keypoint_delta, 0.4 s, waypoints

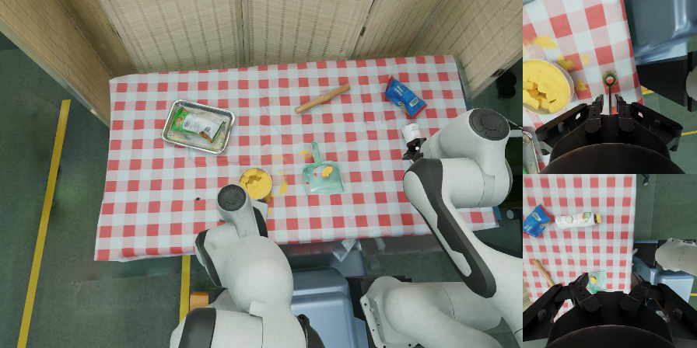R 400 870 260, -1 100 1, 6 1 -100, 85. L -67 1110 174, 1 100 -1, -16 0 -99, 24. Camera 1175, 0 96 29, 100 0 0

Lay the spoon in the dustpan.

L499544496497501498497500507
